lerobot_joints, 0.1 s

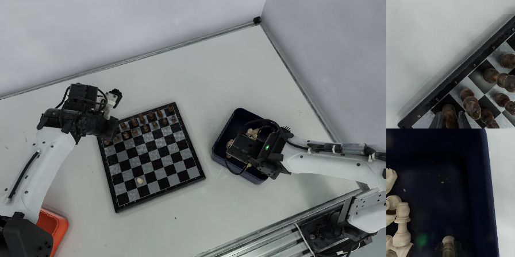R joints 38 98 51 -45 23 97, 246 -292 28, 22 -33 -92, -85 -52 -1, 10. L joints -28 146 131 -52 6 13, 507 115 52, 28 -26 -92, -69 -73 0, 15. Camera 127 -12 771, 36 -14 -92, -36 -93 0
{"right_j1.pos": 37.9, "right_j2.pos": 98.4, "right_j3.pos": 51.2, "right_j4.pos": -44.7, "right_j5.pos": 23.3, "right_j6.pos": 97.1, "right_grip.pos": 11, "left_j1.pos": -27.8, "left_j2.pos": 146.2, "left_j3.pos": 131.1, "left_j4.pos": -52.5, "left_j5.pos": 6.3, "left_j6.pos": 13.4, "left_grip.pos": 16}

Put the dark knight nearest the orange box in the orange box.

{"right_j1.pos": 38.1, "right_j2.pos": 97.9, "right_j3.pos": 51.4, "right_j4.pos": -45.4, "right_j5.pos": 23.3, "right_j6.pos": 97.2, "right_grip.pos": 0, "left_j1.pos": -27.6, "left_j2.pos": 146.2, "left_j3.pos": 131.5, "left_j4.pos": -53.0, "left_j5.pos": 6.3, "left_j6.pos": 13.7, "left_grip.pos": 0}
